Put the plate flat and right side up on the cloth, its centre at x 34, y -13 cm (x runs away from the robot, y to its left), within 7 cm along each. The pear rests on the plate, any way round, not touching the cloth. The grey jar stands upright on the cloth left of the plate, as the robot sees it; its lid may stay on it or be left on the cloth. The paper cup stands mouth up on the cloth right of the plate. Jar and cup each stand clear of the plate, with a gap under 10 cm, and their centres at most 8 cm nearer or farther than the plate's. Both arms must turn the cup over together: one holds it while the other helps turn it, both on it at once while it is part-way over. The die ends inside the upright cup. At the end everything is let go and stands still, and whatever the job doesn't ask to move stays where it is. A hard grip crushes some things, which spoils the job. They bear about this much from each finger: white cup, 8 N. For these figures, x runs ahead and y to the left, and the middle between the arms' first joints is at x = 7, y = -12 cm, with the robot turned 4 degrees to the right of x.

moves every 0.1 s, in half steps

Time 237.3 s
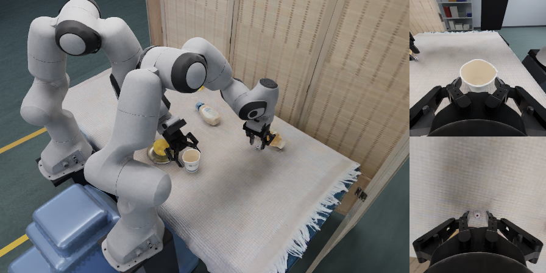C548 R556756473500600499416501554042e476622425 L485753446558557442429500430085e405610463

R510518508
R510518508
R510516508
R510512508
R510506508
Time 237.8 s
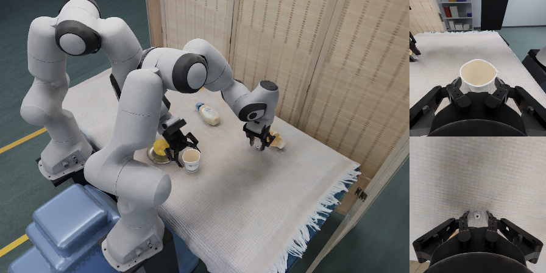C548 R556758473500600500417500555042e476623426 L485753446558557442429500430085e405610463

R508502506
R504498502
R502496500
R500494496
R498496496
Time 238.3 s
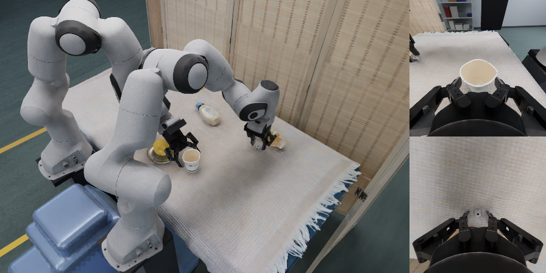C548 R557758474501600500416500555042e477624427 L485753446558557442429500430085e405610463

R496496496
R494498498
R494498498
R494498498
R494498498
R494498498
R496496500
